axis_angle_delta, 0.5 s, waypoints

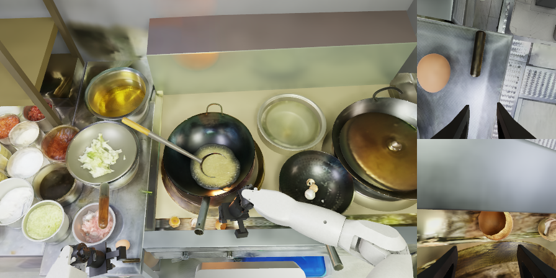R 460 13 55, -10 34 -94, -19 92 35, 58. L 286 436 108, 5 -27 -96, -98 -18 0, 28. Camera 73 54 1372, 50 2 -87, 0 -100 -2

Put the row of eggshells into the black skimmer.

right position: -1.0 2.4 -4.0; rotation: -0.68 0.68 -0.27 1.5; gripper: 5.3
left position: 0.0 0.0 0.0; gripper: 2.8
